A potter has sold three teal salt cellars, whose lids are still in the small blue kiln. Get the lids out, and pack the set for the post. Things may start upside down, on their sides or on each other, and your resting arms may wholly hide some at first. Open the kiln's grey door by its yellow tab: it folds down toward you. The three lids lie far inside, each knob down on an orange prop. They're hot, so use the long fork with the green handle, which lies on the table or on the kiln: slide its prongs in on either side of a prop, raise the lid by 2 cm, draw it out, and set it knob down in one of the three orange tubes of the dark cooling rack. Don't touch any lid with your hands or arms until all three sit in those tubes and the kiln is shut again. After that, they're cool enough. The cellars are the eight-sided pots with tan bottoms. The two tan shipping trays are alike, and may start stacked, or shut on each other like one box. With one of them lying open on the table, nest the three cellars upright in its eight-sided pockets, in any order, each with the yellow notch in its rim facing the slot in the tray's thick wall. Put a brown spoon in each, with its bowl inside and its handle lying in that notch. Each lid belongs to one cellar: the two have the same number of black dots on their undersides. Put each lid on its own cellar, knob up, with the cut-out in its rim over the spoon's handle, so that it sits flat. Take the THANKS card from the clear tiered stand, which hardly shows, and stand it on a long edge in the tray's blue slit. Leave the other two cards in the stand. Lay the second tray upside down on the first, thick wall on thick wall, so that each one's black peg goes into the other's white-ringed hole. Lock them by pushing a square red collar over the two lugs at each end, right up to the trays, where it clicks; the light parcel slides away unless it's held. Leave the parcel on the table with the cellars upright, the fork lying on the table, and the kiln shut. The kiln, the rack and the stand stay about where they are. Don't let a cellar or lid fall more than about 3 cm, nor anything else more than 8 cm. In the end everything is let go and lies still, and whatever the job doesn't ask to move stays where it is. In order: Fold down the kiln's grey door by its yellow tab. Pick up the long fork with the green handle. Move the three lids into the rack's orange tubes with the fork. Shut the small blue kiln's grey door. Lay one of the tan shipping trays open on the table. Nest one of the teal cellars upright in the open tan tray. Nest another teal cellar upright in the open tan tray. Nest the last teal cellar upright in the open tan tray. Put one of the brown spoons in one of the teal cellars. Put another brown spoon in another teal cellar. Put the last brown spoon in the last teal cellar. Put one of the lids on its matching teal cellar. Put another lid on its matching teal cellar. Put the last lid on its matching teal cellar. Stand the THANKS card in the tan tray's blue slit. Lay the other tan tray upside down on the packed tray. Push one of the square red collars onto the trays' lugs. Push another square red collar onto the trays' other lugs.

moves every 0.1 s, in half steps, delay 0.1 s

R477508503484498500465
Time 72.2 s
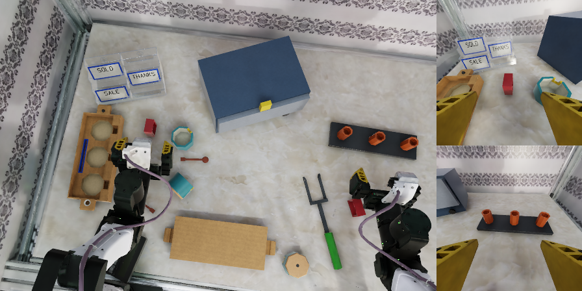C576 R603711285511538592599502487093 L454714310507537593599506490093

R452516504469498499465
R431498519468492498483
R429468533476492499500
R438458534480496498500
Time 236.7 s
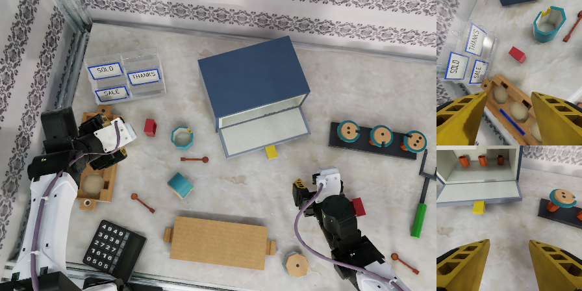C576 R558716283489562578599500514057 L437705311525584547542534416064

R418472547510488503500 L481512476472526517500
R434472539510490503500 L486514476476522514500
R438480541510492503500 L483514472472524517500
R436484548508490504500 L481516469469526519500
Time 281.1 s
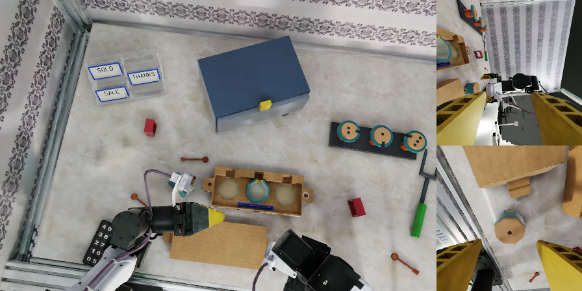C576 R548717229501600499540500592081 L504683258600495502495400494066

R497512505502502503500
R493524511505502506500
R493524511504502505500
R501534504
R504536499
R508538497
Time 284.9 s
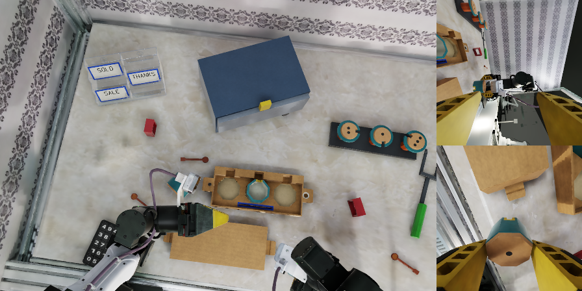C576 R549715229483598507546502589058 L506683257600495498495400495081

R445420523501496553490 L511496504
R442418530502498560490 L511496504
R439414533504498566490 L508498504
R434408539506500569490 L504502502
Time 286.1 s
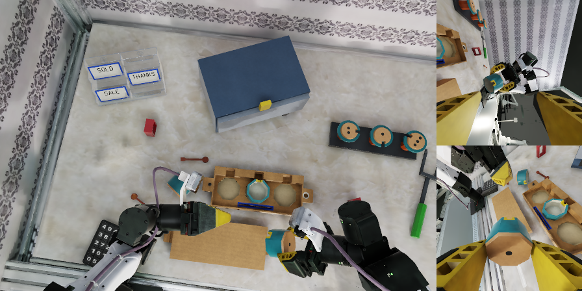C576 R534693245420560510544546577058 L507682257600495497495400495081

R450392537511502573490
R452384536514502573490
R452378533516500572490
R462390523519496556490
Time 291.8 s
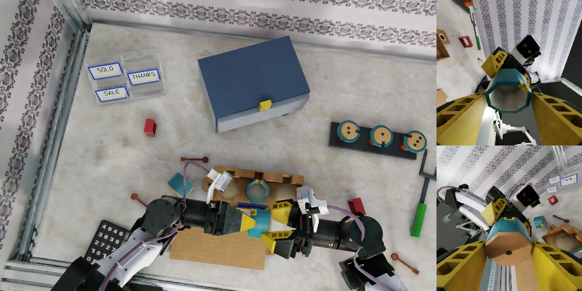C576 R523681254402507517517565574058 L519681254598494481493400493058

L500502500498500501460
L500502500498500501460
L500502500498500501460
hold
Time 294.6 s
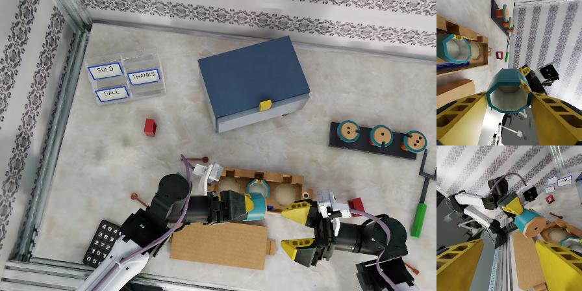C576 R532680252402507516517565574077 L516691264593537505536407509058

L468550505476476560490
L465548504476476557490
L465548504477476554490
L467554503475476555490
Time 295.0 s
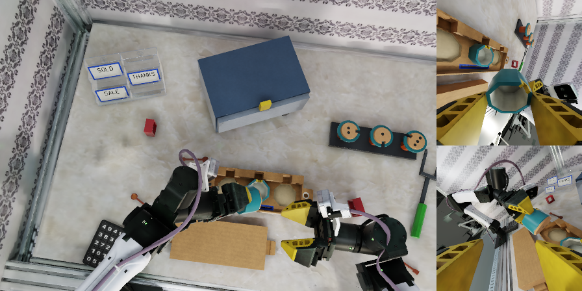C576 R532680252402507516517565574077 L514693268580558514555419520058

L467560503473476557490
L467558503471474556490
L464554503471472554490
L460552501471470554490
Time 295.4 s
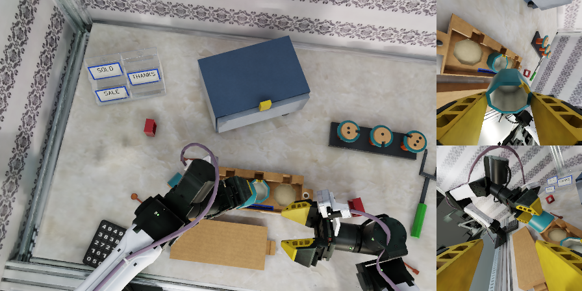C576 R532680252402507516517565574077 L512697271563576517570435530058

L459550499469470555490
L458550498471470556490
L459548497471470556490
L454548493471468556490
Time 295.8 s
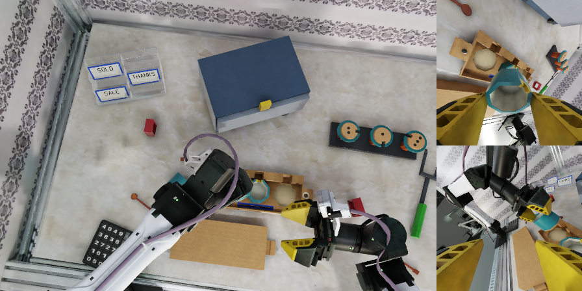C576 R532680252402507516517565574077 L510701275542589518578454543058

L457546494472468555490
L457544494472470555490
L464550490473476547490
L466552483474480538490
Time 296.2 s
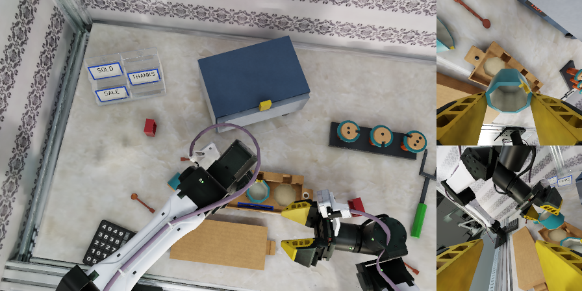C576 R532680252402507516517565574077 L510704280523596516580472553058

L467552478476484531490
L470544475478488527490
L476536476482490522490
L479534476482492519490
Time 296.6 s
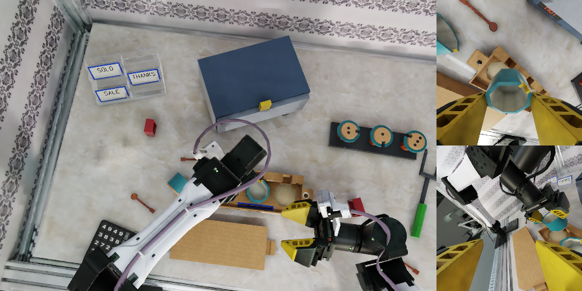C576 R532680252402507516517565574077 L510709280515598513580480557058

L477534475481492518490
L479536476481494518490
L479538476481494518490
L477532475482494516490
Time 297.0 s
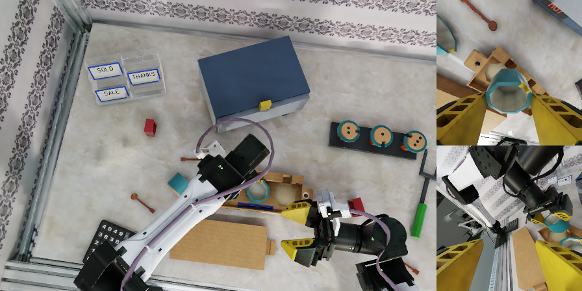C576 R532680252402507516517565574077 L510711281513598512580483557058

L476526473484494515490
L476520473484494515490
L476518473486494514490
L476518473486494514490
L476520473484494515490
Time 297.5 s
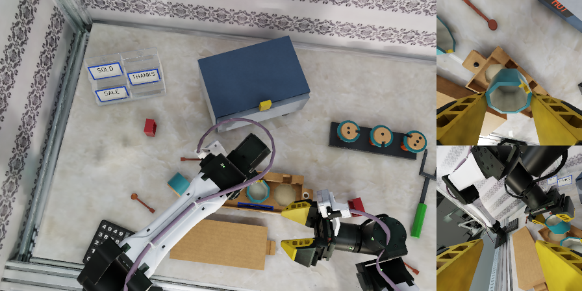C576 R532680252402507516517565574077 L510712281512599511580484558058

L476518473486494514490
L480514478489494511490
L485506484492496506490
L490502490495498504490
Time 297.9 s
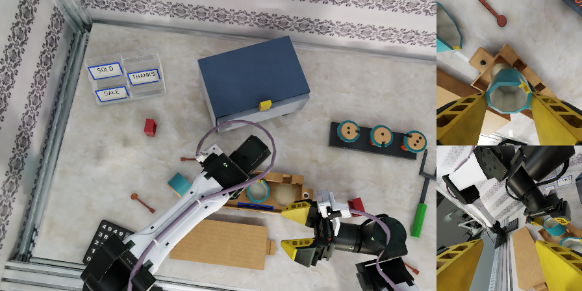C576 R532680252402507516517565574077 L508714278507600506579491560058

L493502495
L496500498
hold
hold
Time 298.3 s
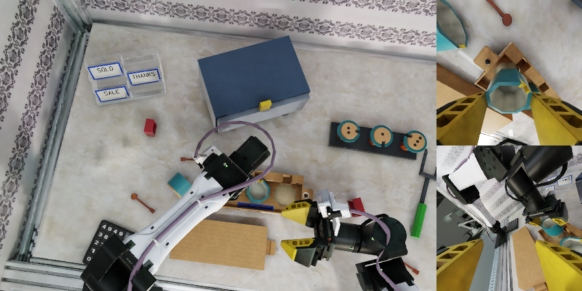C576 R532680252402507516517565574077 L508714277506600505579492561058

hold
L498508501498500501490
L498516501497500502490
L498524501495500504490
L498528501495500507490
L501528502494500505490
L501526504495500504490
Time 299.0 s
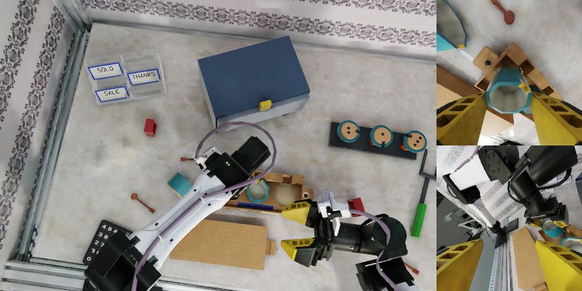C576 R532680252402507516517565574077 L507718277503600502579496561058

L504520505497500502490
L505516506497500502490
L506514508
L506514508498500501490
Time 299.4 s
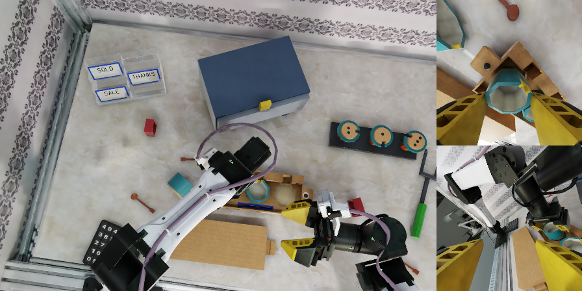C576 R532680252402507516517565574077 L507721277501600500579499561058

L505518506497500502490
L505522506
L505516506
L505510506
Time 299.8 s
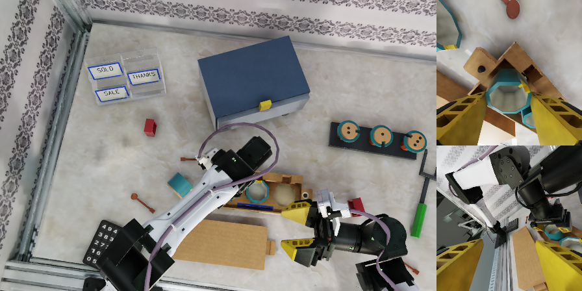C576 R532680252402507516517565574077 L507723277499600498579502561058

L505504506
L505504506
L505504506
L506504508
L505504506
L505502506
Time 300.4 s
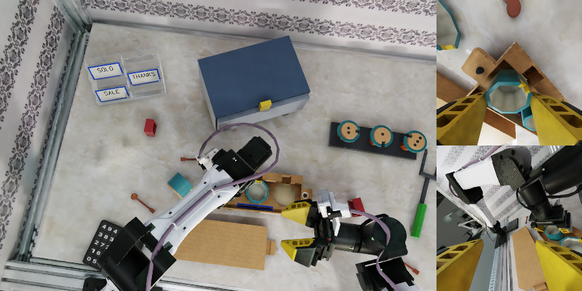C576 R532680252402507516517565574077 L507724277499600498579502561058

L505502506
L505502506
L505502506
L504502505
L502502503
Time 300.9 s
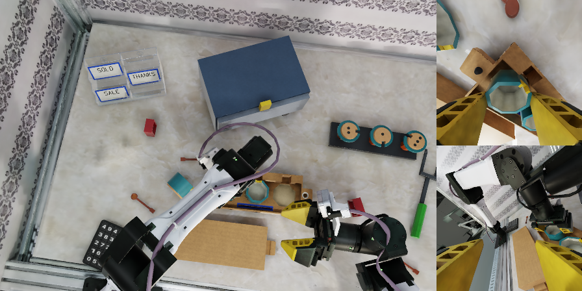C576 R532680252402507516517565574077 L508724277499600498579502561058

L504502502
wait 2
L500502500500500500514
L500500500500500500509
L500502500500500500507
hold
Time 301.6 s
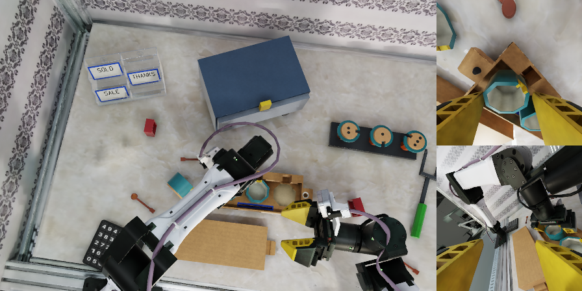C576 R532680252402507516517565574077 L508724278500600499579501561066

hold
L498500497
L498500497
L498488497500500500500
L498476497503500498500
L496452501509504493500
L492426503517508489500
L480406503525522490516
L463392501533536494516
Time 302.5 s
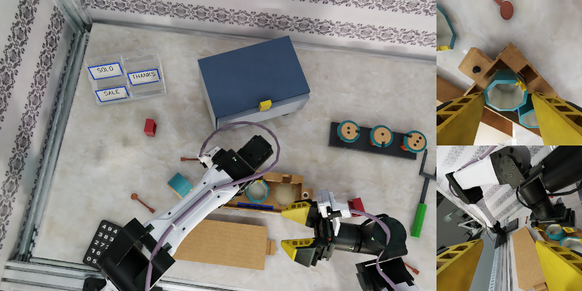C576 R532680252402507516517565574077 L509720279503600503581496559073

L448398503537546501508
L440412504538550506500
L440428504539552507500
L441438503539552507500
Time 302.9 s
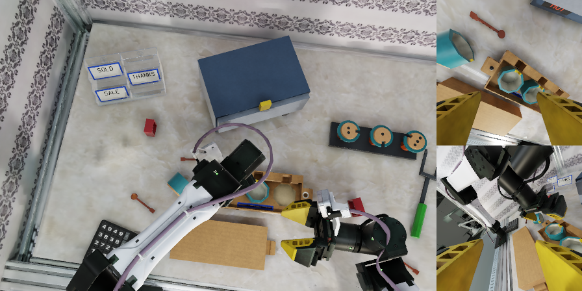C576 R532680252402507516517565574077 L502707278506598516591488539081

L445448508542552508500
L450456511543552506500
L449466510543552506500
L452470510545554505500
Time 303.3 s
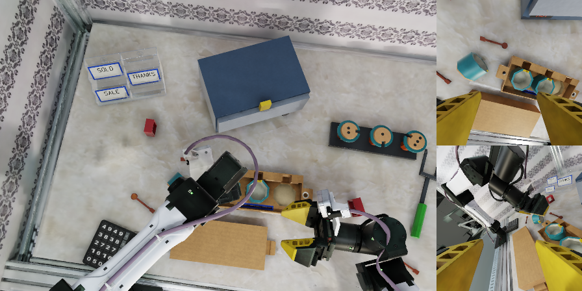C576 R532680252402507516517565574077 L494704276509595528598487514081

L453470509545554505500
L457468511547556504500
L460468511545556502500
L462468510545556502500
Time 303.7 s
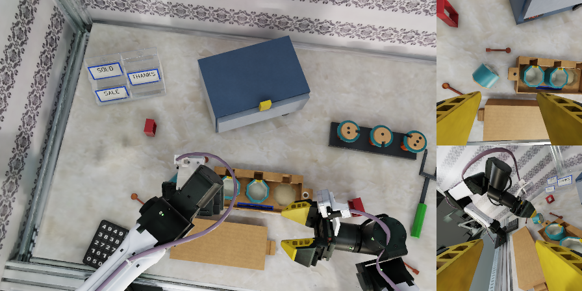C576 R532680252402507516517565574077 L486704275515591539599489487081

L466470509545556502500
L472474507546558500500
L478488505544558498500
L482498504546560497500
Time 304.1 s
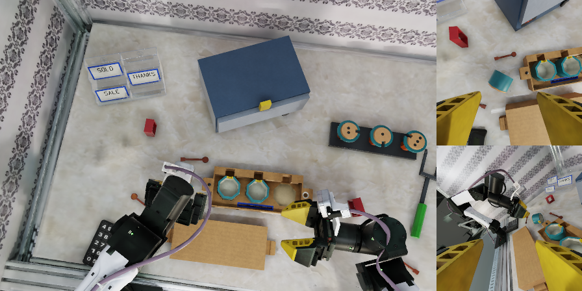C576 R532680252402507516517565574077 L477705275522584549593497465081

L483510501546562497500
L486514501549562497500
L501498504542550495500
L511494511532542495500
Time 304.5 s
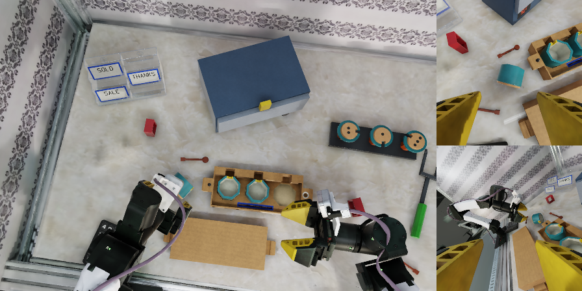C576 R532680252402507516517565574077 L469713273530579553584504446081

L515490516523534494500
L510500513519526495500
L505512506513522497500
L508510504510520497500
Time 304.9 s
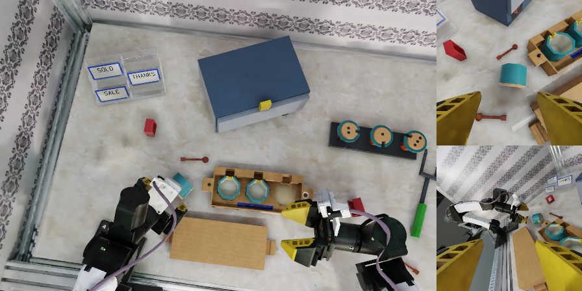C576 R532680252402507516517565574077 L468715275535577553578507437081

L511502507508514497500
L516500508505512496500
L516500508502508496500
L516498510501506494500
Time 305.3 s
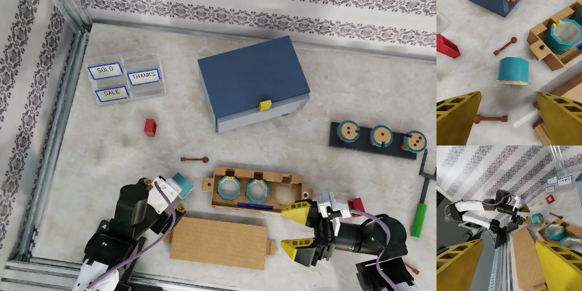C576 R532680252402507516517565574077 L468720274534580548576506435081

L517494515501504494500
L518482516505504493500
L519472518511504491500
L518464519514504489500
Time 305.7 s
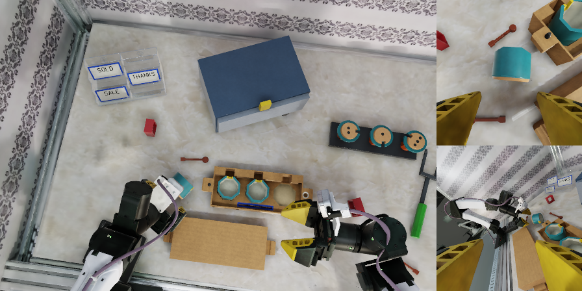C576 R532680252402507516517565574077 L467723274533584544576504435081

L516466518513504490500
L516466518513504490500
L518466519513504490500
L515468516513504490500
L513474513511504491500
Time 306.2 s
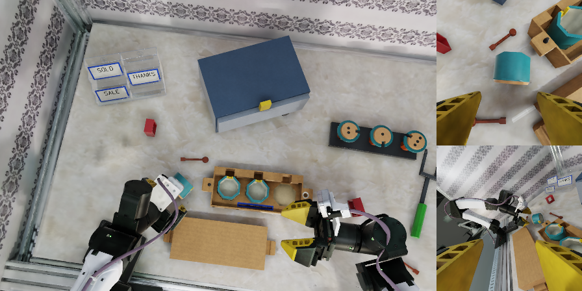C576 R532680252402507516517565574077 L469721275535582546575504435081

L508482507508502494500
L505492503
hold
hold
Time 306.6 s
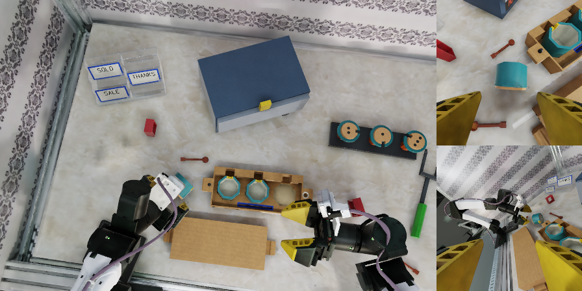C576 R532680252402507516517565574077 L470719276538579548575504434081

hold
hold
L494484489507508489500
L488468482514518476500
L488474491527514473500
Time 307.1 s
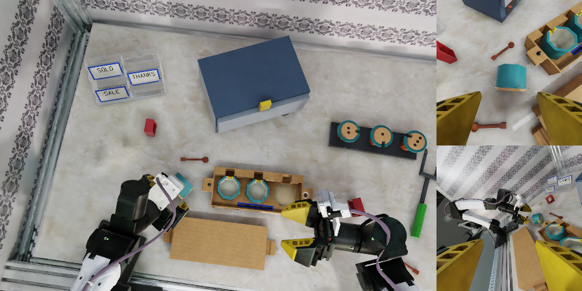C576 R532680252402507516517565574077 L469714277543574552575504434081

L499504498531508478500
L512524496521508488500
L512524499515506493500
L510514500512502496500
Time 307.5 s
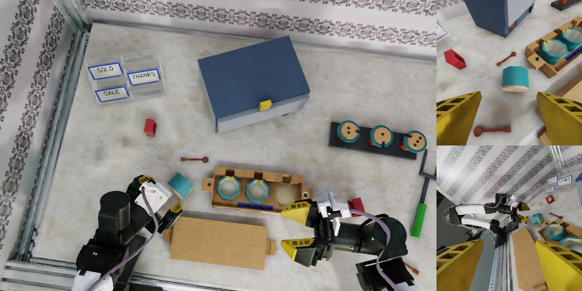C576 R532680252402507516517565574077 L468715277549563560574506433081

L508522494506502498500
L506532488
L504534486
L503538485
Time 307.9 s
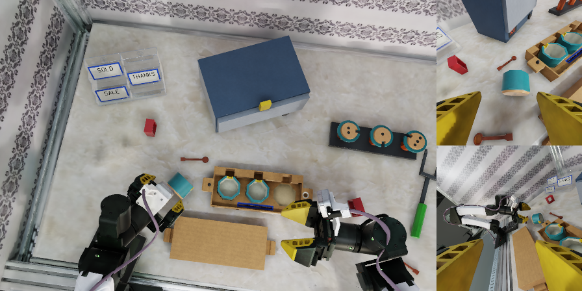C576 R532680252402507516517565574077 L468715278551559563573508433081

L504540482493498501500
L502536483493498501500
L499532486493496501500
L496528488493496501500
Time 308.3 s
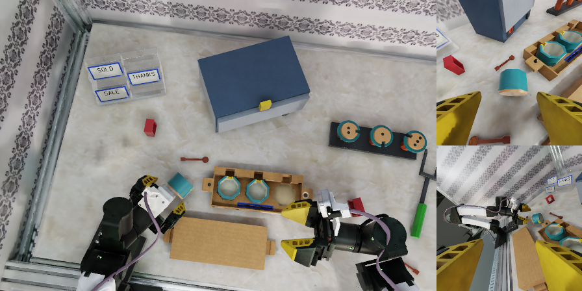C576 R532680252402507516517565574077 L469716277552558563573508432081

L496530488491496502500
L496530488492496503500
L496530488492496503500
L494526489492496503500
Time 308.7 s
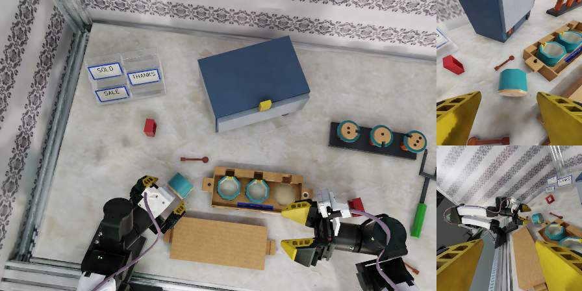C576 R532680252402507516517565574077 L470718276552559562573507432081

L493516495495496504500
L496506501
L497504500
hold
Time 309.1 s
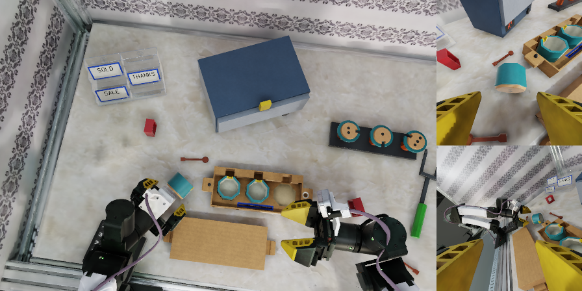C576 R532680252402507516517565574077 L469720275551561561574507433081

hold
hold
hold
L490498485486498511500
L482494474476496521500
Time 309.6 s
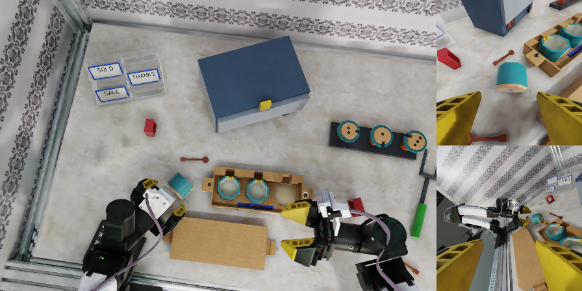C576 R532680252402507516517565574077 L469720275550562561574506433081

L481488476479496522500
L491480495482498519500
L497488502481500518500
L505488509481502518500
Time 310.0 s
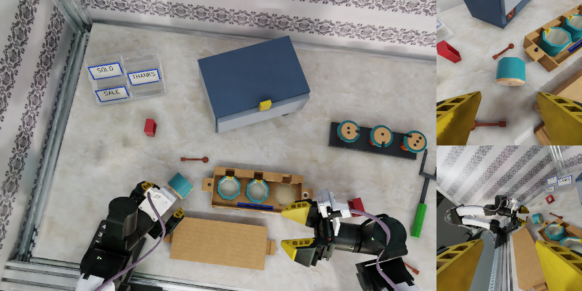C576 R532680252402507516517565574077 L468718273543571555575506434081

L506484513487502516500
L505492509489502511500
L505498509491502507500
L505502509491502505500
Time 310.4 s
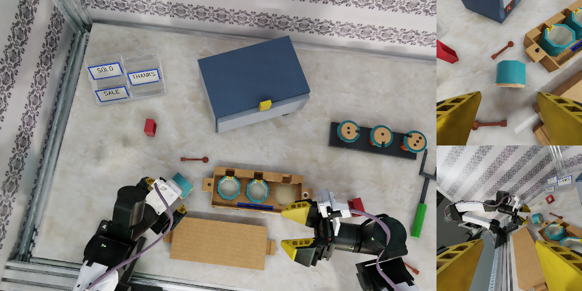C576 R532680252402507516517565574077 L469719275540577550574506433081

L509500511492504503500
L507492512
L507486512
L505482509
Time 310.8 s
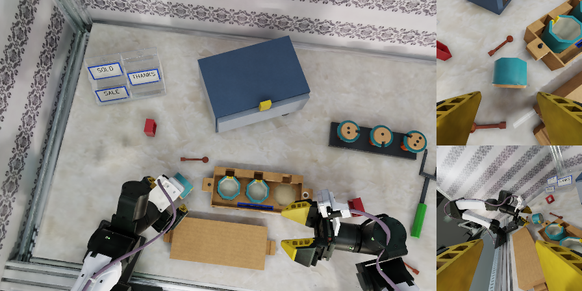C576 R532680252402507516517565574077 L469721275538580547573504432081

L505482509
L505482509
L505482509
L502488506
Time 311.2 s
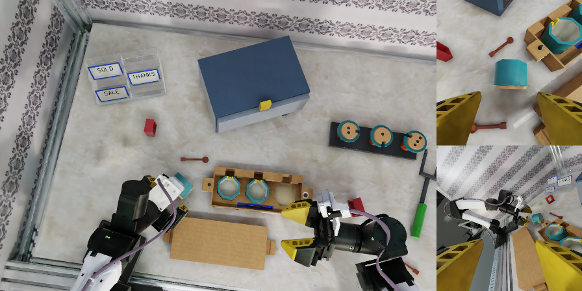C576 R532680252402507516517565574077 L470719276539579548573505432081

L500498500
L499504496
L499504496
hold
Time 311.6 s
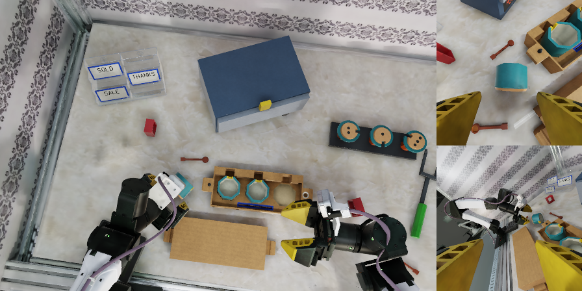C576 R532680252402507516517565574077 L470719276539580547573505432081

hold
hold
hold
hold
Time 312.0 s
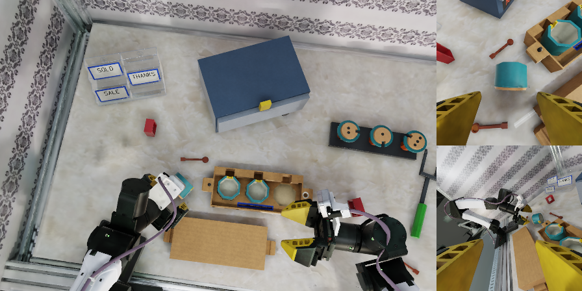C576 R532680252402507516517565574077 L470719276538580546573505431081

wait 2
L494480492509506485500
L489462483516512472500
L491466495531506468500
L500492500536502471500
L511510501525502480500
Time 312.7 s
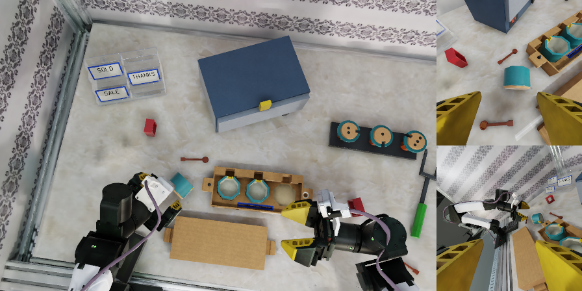C576 R532680252402507516517565574077 L467715276546569556573506432081

L512508506519500485500
L513496507516500488500
L511504501511498489500
L509516493505498491500
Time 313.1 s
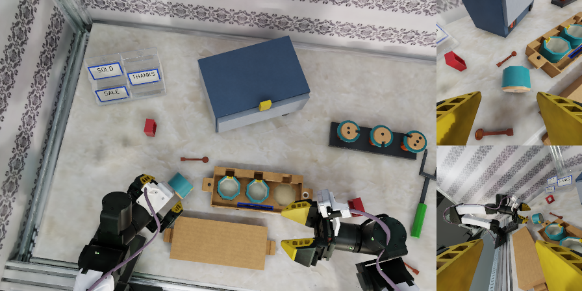C576 R532680252402507516517565574077 L468716277548564560573508432081

L510518490503498490500
L507520489502498493500
L505520491502498493500
L504518492501498494500
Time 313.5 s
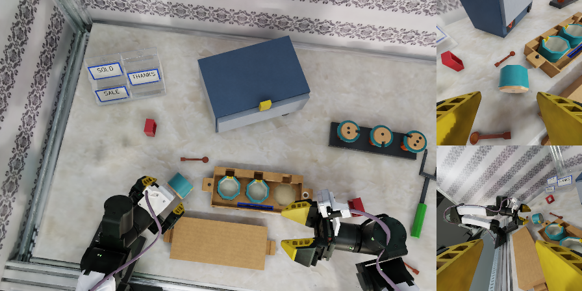C576 R532680252402507516517565574077 L469718276550562561573508432081

L502514493501496494500
L503510495501496494500
L502510493499496496500
L501512494499496496500
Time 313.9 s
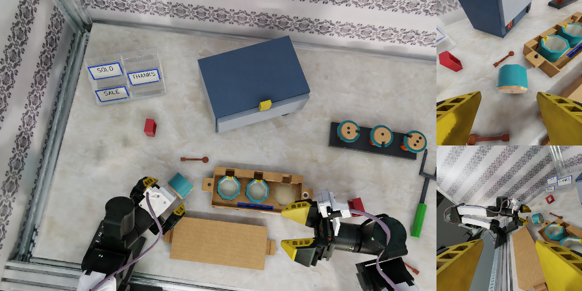C576 R532680252402507516517565574077 L469719276550561561572508432081

L498512494499496496500
L498510497
hold
hold
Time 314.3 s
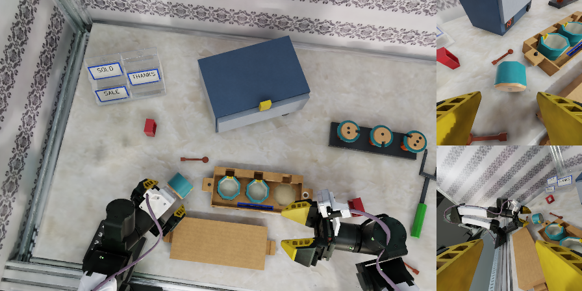C576 R532680252402507516517565574077 L469720275551561561573507432081

hold
hold
L499504498
L499504498
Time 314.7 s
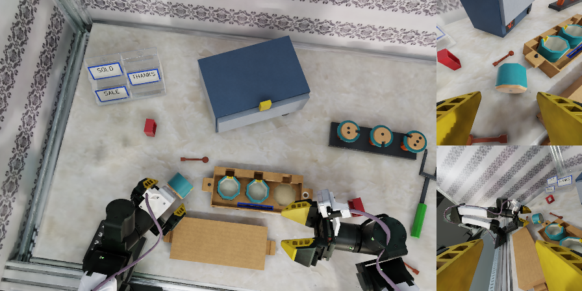C576 R532680252402507516517565574077 L469720276551560562574507433081

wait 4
L489496486487496513500
L479492473477494523500
L480488475477494523500
L492480493481498521500
